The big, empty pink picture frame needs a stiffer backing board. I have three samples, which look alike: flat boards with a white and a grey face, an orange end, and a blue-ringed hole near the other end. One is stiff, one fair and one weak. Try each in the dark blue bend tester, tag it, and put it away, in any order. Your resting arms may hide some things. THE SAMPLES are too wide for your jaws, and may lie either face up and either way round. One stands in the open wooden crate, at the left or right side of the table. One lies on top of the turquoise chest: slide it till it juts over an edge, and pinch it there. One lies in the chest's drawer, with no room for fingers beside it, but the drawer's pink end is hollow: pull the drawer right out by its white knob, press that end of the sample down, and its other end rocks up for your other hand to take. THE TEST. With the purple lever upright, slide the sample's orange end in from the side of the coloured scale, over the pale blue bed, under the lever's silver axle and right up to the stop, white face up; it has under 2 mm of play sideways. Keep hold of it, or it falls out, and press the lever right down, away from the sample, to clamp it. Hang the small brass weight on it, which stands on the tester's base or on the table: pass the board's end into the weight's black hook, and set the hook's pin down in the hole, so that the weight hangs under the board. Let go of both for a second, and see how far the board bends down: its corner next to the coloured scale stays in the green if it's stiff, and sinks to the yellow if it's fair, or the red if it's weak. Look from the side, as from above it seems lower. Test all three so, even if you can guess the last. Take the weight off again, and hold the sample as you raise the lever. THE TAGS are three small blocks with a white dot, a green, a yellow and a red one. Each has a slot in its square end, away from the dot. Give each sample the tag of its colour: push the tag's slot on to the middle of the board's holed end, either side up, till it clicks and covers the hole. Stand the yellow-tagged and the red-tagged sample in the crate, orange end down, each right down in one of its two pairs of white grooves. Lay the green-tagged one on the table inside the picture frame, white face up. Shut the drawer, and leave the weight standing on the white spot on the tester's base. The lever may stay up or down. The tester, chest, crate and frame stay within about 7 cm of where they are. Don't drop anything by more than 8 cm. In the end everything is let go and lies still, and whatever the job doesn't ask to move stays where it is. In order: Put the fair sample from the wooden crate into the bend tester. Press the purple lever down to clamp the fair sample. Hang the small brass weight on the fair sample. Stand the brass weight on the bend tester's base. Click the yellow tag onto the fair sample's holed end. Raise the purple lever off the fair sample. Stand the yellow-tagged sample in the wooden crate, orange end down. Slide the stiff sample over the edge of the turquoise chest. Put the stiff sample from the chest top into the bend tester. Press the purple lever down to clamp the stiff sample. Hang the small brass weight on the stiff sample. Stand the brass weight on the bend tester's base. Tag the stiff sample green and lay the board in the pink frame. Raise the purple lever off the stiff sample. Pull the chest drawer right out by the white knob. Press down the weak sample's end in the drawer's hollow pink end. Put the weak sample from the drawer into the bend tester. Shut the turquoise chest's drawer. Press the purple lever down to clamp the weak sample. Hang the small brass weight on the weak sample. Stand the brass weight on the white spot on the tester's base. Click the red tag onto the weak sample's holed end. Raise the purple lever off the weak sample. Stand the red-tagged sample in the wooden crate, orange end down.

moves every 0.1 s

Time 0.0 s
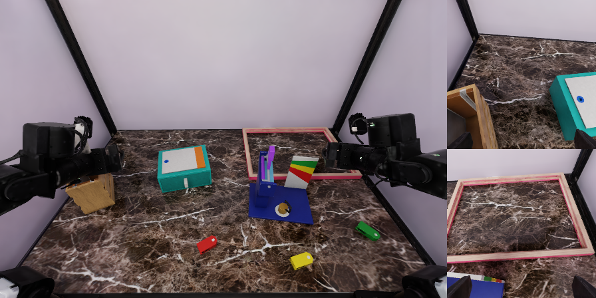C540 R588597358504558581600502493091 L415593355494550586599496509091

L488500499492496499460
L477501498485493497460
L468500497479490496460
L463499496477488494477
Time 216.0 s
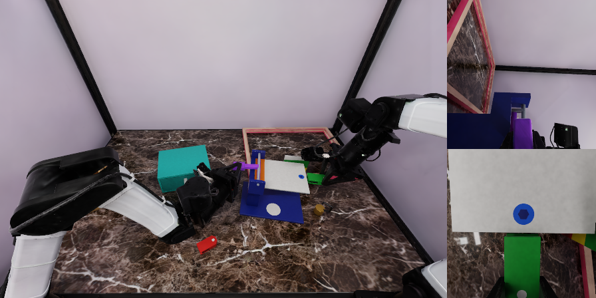C540 R574609343468595507516498599027 L514605355557498582492400502014

hold
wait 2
R499501499 L501499499
R498501499 L503499497500501500490
R497502498 L504499496
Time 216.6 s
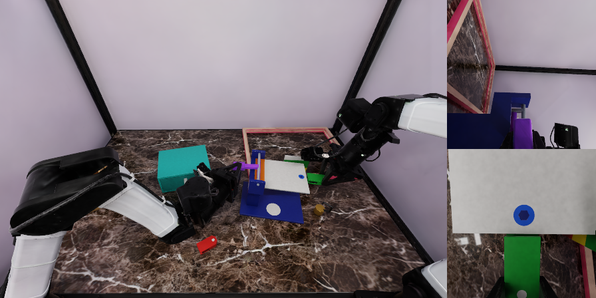C540 R574609343468595507517498599027 L514605355557498582492400502014

R495502497 L505499495500502500490
R495501498 L505499495
R495501499 L506499495500503500490
R494501501500499502490 L506499495
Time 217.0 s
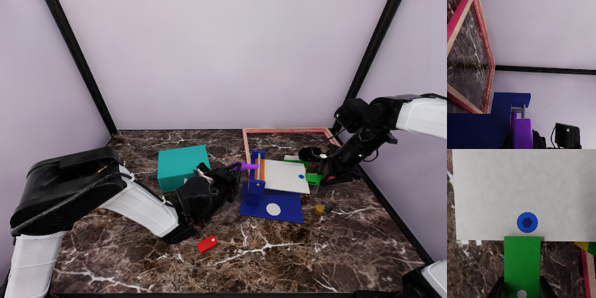C540 R572609343468595507516498599027 L514605355557498582492400502014

R492501503501499504490 L506499495
R493500503501499505490 L506499495
R491499504501499506490 L506499495
R490499505501498506490 L505499495
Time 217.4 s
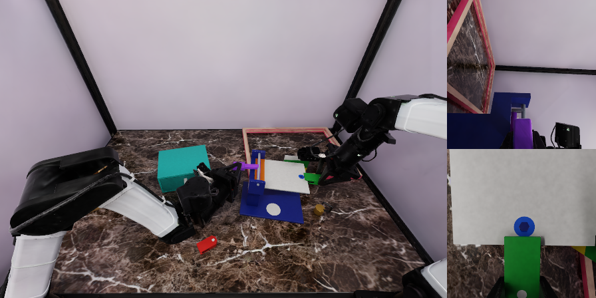C540 R571610343467594507516498599027 L514605355557498582492400502014

R489499506502498507490 L505499496
R488498507503498507490 L504499497
R488497507503498508490 L504499497
R488497507503498507490 L504499498
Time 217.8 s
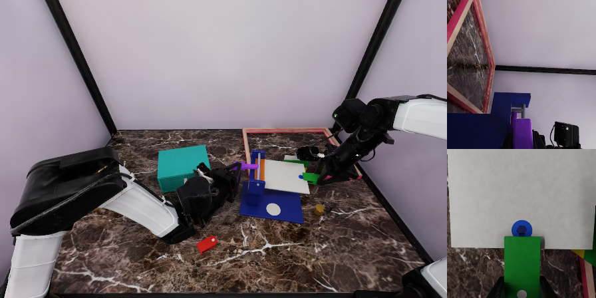C540 R571610344466594508516498599027 L514605355557498582492400502014

R490497505502498507490 L504499498
R492498504502498505490 L503499498
R493497503502498505490 L503499498
R493498503502498505490 L503499498
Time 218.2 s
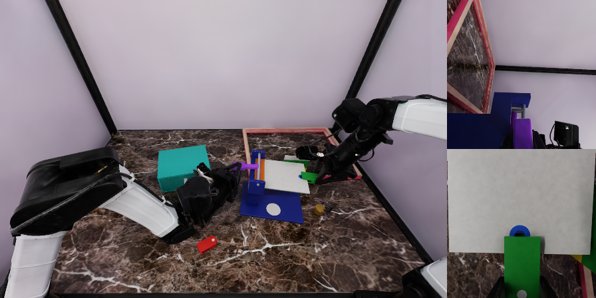C540 R570610345464593508516498599027 L514605355557498582492400502014

R494498503502498504490 L503499498
R495499502501499503490 L503499498
R496499502501499503490 L503499498
R496498502501499503490 L503500498
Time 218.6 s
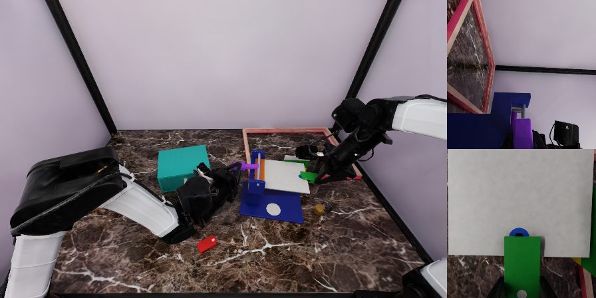C540 R569610345463593508516498599027 L514605355557498582492400502014

R496498502501499503490 L503499498
R496498501501499502490 L503499498
R496498502502499502490 L503499498
R497498502 L503499498
R497499501 L503499498
R499498498500500497490 L501500500500500501490
R501498496499501492490 L498500501
R502498495499501491490 L498500501
R499498497499501492490 L498501502500499501490
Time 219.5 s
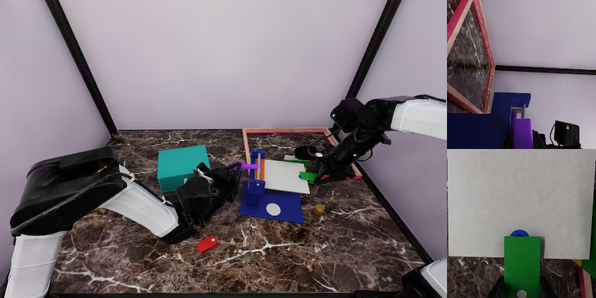C540 R569610345464593508515497599027 L514605355557498582492400502014

R497497497499501494490 L497501502
R497497498499501495490 L497501503
R495498498499501496490 L497500502
R493498498498501497490 L497500502
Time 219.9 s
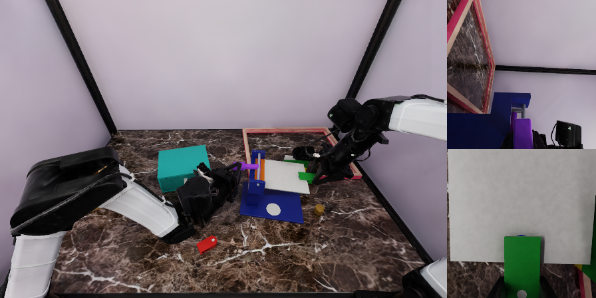C540 R567610345465593508515497599027 L514605355557498582492400502014

R495498498498501497490 L498500502
R497498498499501497490 L497500502
R498497498499501497490 L497500502
R498497498499501497490 L498500501
R498497498499501497490
R498497499499501497490
R498497498499501497490
R498497498499501497490
R498497498499501497490 L498500501500499500521
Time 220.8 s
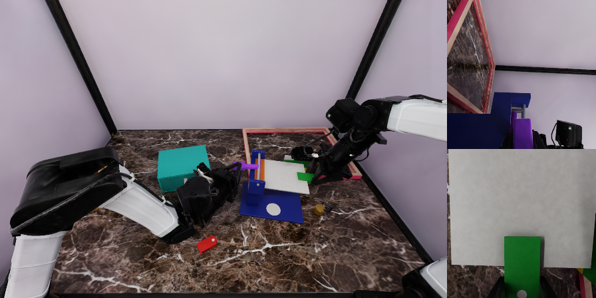C540 R567610345465593508515497599027 L514605355557498582493400503014

R498497498499501497490 L498500501500499501521
R498497498499501497490 L498500501500499500518
R498497498499501497490 L495496503501496498500
R498497498499501497490 L494493503502496497500
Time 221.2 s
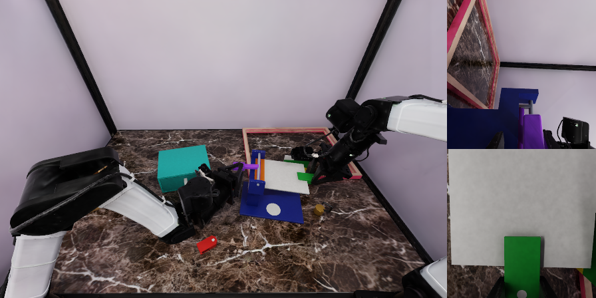C540 R567610345465593508515497599027 L515607354559501580496400504033

R498497498499501497490 L494492503502496497500
R498497498499501497490 L494489504503496504500
R498497498499501497490 L496487504504496511500
R498497498499501497490 L498484503505497518500
R498497498499501497490 L499482503506497522500
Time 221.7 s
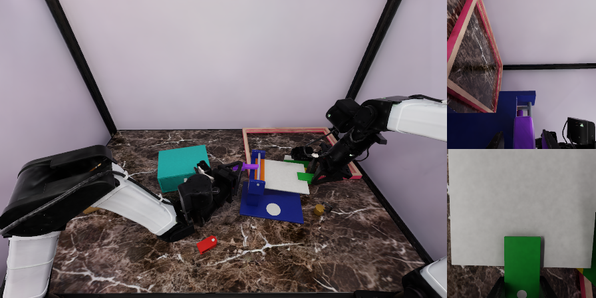C540 R567610345465593508515497599027 L514605354558504582505400501033

R498497498499501497490 L501484502506498525500
R498497498499501497490 L502489502506498527500
R499497498499501497490 L502493500505498528500
R500496499499501497490 L502491499506498528500
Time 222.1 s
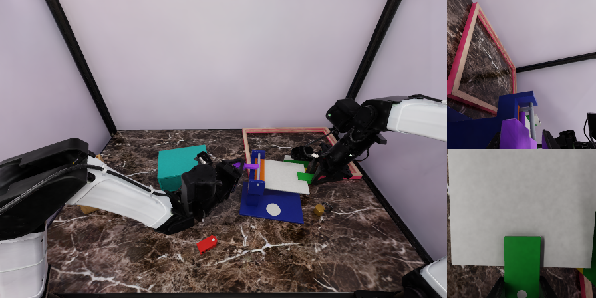C540 R567610345465594508515497599027 L514603355555513582529405496033

R500496499499501497490 L502485499506498528500
R500495499499501497490 L502479499506499528500
R500495499499500497490 L503475499506499528500
R500494500 L503474498506499528500
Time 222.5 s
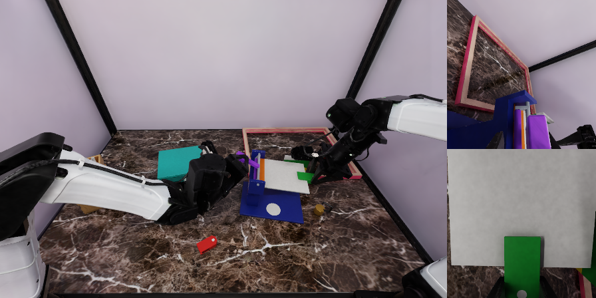C540 R567610345465593508515497599027 L516597354552521583551415490033

R500495500499500497490 L502482498505498530500
R500496499499501497490 L500493499504497533500
R500497499499501497490 L501496499504496534492
R500496499500501497490 L503494499504497533492
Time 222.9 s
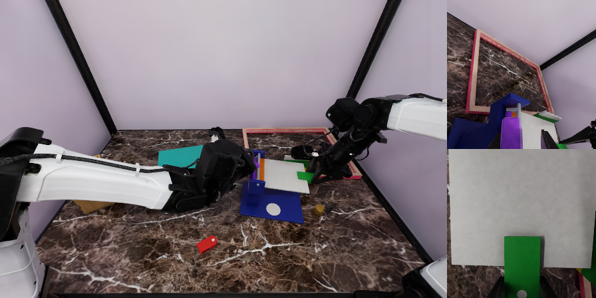C540 R567610345465593508515497599027 L518591354545529584571431486029

R500496499500500497490 L505494499506497532495
R500497499500500497490 L505500499507498533500
R500498499 L506508499509499533500
L507511499511500533500
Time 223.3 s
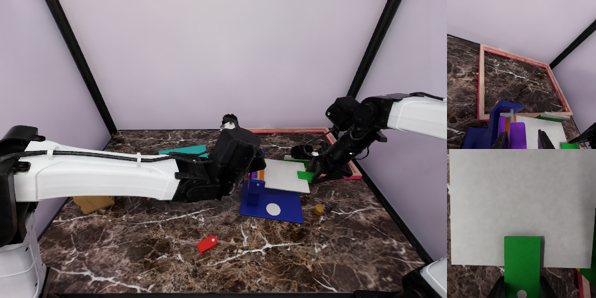C540 R567609345466594508515497599027 L521586353538532587585452480026

L509509499512502531500
L510505499512502528500
L508504499510502522500
L508504501510502520500
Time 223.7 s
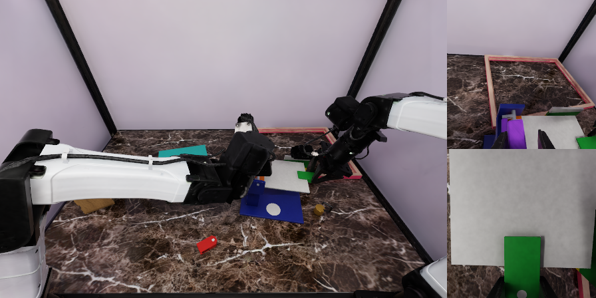C540 R567609345467594508515497599027 L524586352535531589593475473026

L508505502510502520500
L509504503509502518500
L510505503508502518500
L510505502507501518500
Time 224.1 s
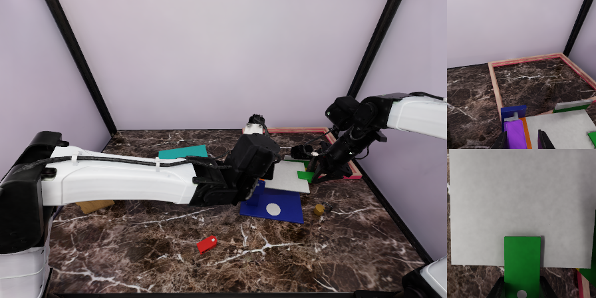C540 R567609345467594508515497599027 L526586353533529590594493468026

L510505502507501518500
L507506501505500514500
L503508501503499510500
L501508501501499507500
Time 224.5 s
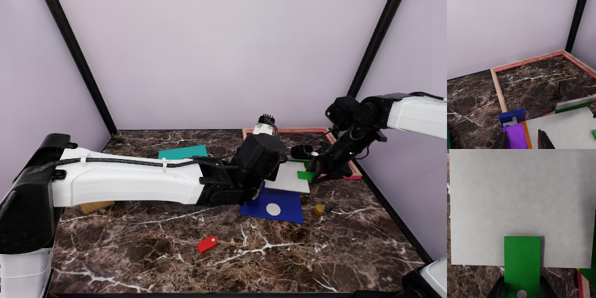C540 R567609345467594508515497599027 L528586353532528590594504465026

L501508501500498505500
L501508501500498504500
L501508501500498503500
L500508501
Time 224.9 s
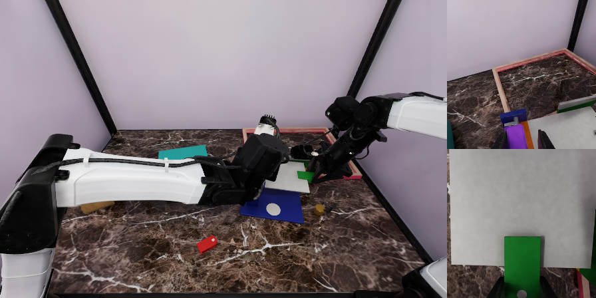C540 R567609345467594508515497599027 L528587353531528591594507466026

L500506500
L500503500
hold
L500498500
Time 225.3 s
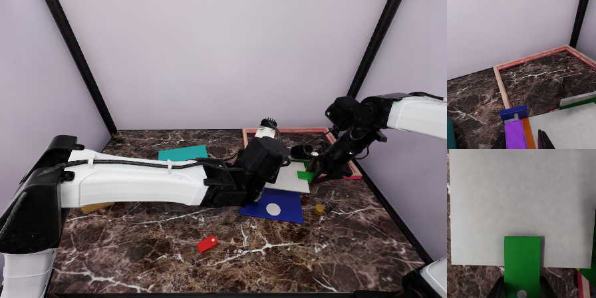C540 R567609345467594508515497599027 L528588353530529591594509467026

L500498500
L500498500
L500498500
L500498500
L500498500
L500498500
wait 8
R509500496499501500490 L498498500500500496519
R518500492498501501490 L496498501499501493519
R523500492 L491495488499500494512
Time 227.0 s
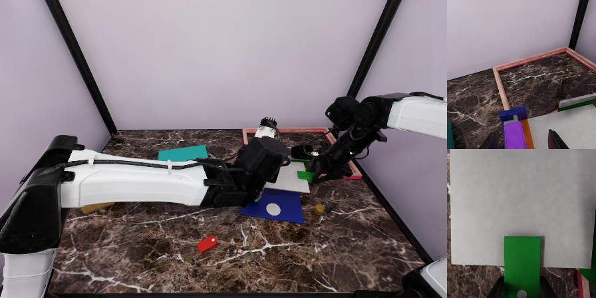C540 R567609345465593508514497599027 L528588353530528591594507467044

R525500491 L487493477499500495500
R527501490 L485486470499500496500
R526502488498501496490 L486479470500500495500
R524503486498501496490 L485480479500499496500
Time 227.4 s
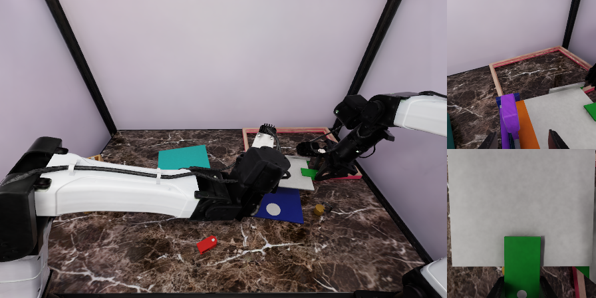C540 R569608346461592509513496599027 L528586344534528590593504464044

R524500484497501495490 L485490491499498498500
R524497482497502495490 L487499498
R523495481497502495490 L488504501499497501500
R521493480497502495490 L489505501499498502500
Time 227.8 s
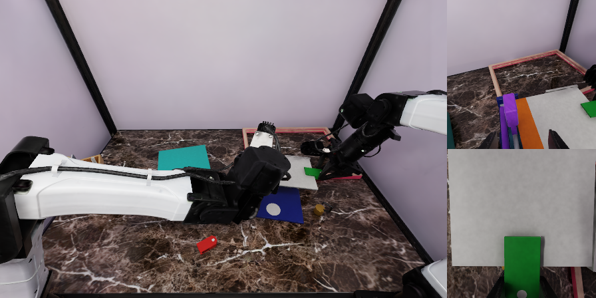C540 R571606346461592511513494599027 L527584342534527590593502464044

R520494479496502495490 L489504501499498502500
R520495479495502495490 L490503501
R520495480495502495490 L491501501
R520495482495502495490 L493498501
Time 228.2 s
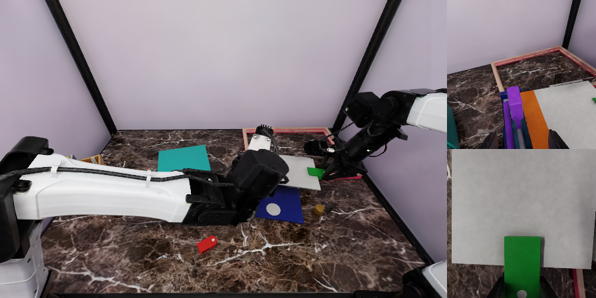C540 R573604344461592510513495599027 L525585342532528590594504465044

R518496484496502495490 L496496502
R517497486496502495490 L498498502
R516497487497502495490 L499501502
R516498487497502495490 L499502502
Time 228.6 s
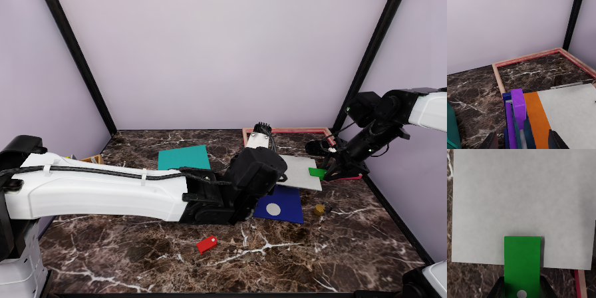C540 R573604343462592509513495599027 L524584342532528590594503466044

R516498487497502495490 L500502502
R515498488497502496490 L500502502
R512501491497501496490
R508504495497501496490
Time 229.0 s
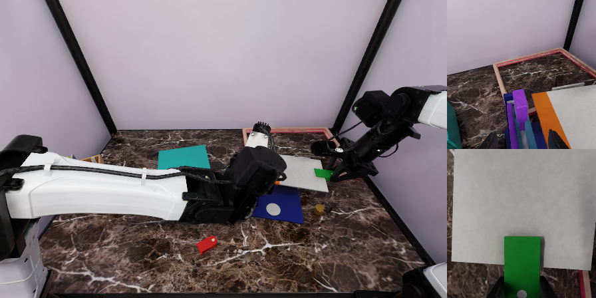C540 R576602340463593508514497599027 L524584342532528591594503466044

R505504498498500497490
R502503500
R500503501
R499502502
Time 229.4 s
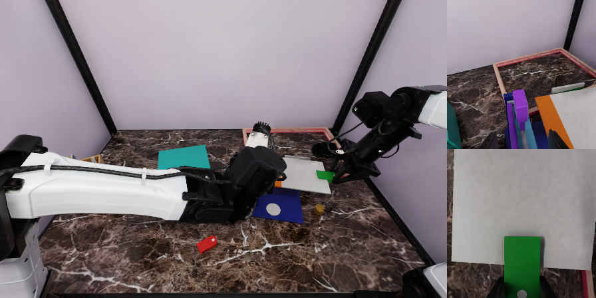C540 R577603339465594507514497599027 L524584342532528591594503466044

R499502502
R499502502
R499502502
R499502502
R499501502
R499501502
R499500502
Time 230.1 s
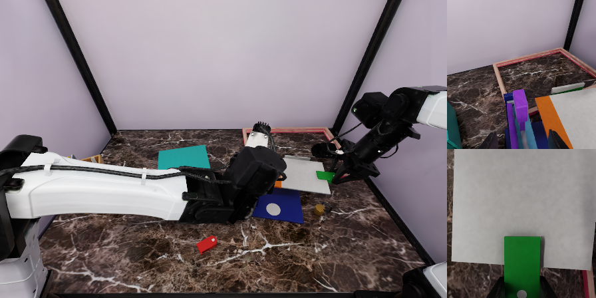C540 R577603339466594507514498599027 L524584342532528591594503466044

hold
hold
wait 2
R500491503500501501490 L487507504497496500500
R501483507499501502490 L474514509494492501500
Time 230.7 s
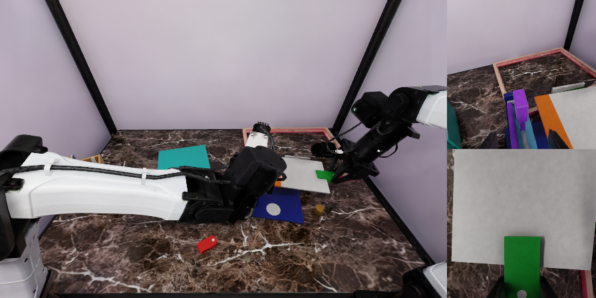C540 R577602341465594508514497599027 L523585343531529591594503467044

R502475509499502503490 L462520514491489501500
R502479505497502503490 L462515513492489501500
R504487511497503504490 L461510510491489499500
R506494520497505505490 L461507506491489497500
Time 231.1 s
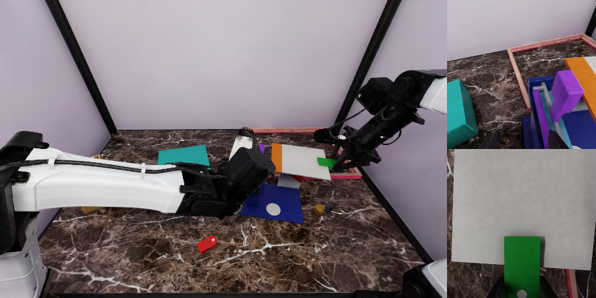C540 R578596346464593511517495598027 L514593347521538590597504476044

R509497533498507506490 L458511504489489497500
R507498527499506505490 L465510503491491497500
R506497529500507504490 L465514504491490498500
R505497531501509502490 L466518503490490497500
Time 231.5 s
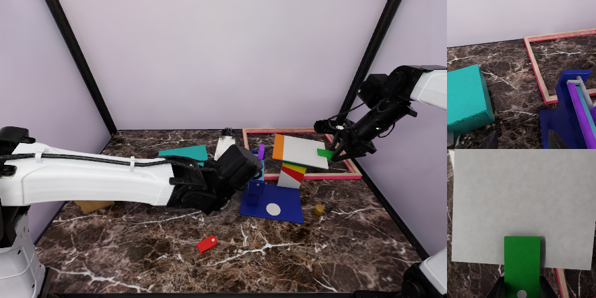C540 R582597356463592513523496597027 L503598350511544589599502486044

R507496541502511501490 L461523504489490498500
R506498531501510501490 L469516502491492498500
R504504531500512500490 L469516502491492497500
R502509532499513499490 L470516502491492497500
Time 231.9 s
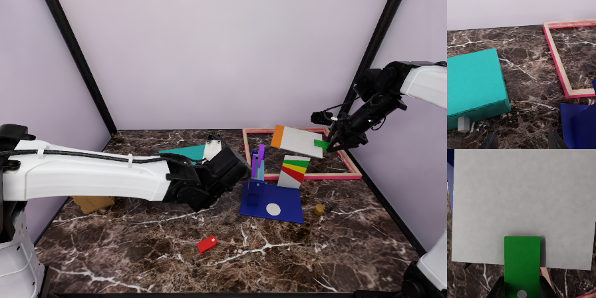C540 R583597366463592516531495595027 L494605352503552586600502495044

R502511540498516498490 L465523502489490497500
R501510532499513498490 L472516502492492498500
R500516528498513498490 L472519501492492497500
R499520525497512499490 L472521500491493498500
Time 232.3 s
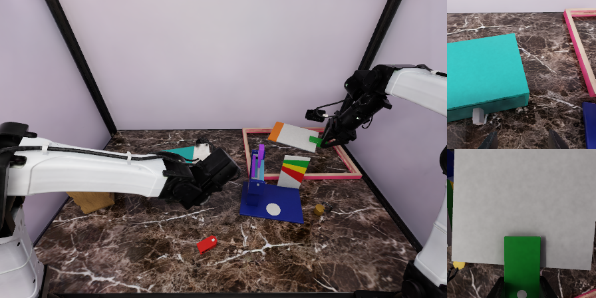C540 R584602376466592518541497591027 L485612354495558581600502504044

R497526530497513499490 L467528501490491498500
R496522526498510499490 L474519502492493498500
R496525524498509499490 L475521502492492497500
R497524524499509499490 L475525501492493497500
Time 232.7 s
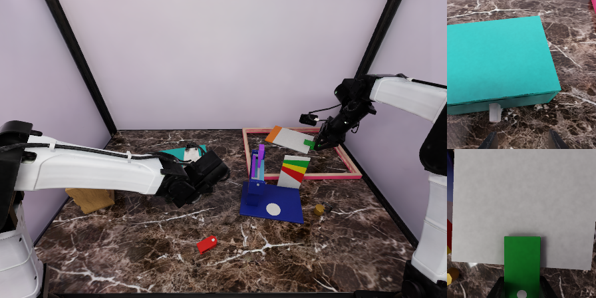C540 R584611383468593516549501587027 L477619355489564576599503512044

R497528529500509499490 L470532502491491498500
R497523522500508499490 L476526502492493498500
R497526522501507498490 L486519504495495497500
R497526523502506498490 L492518504496497498500
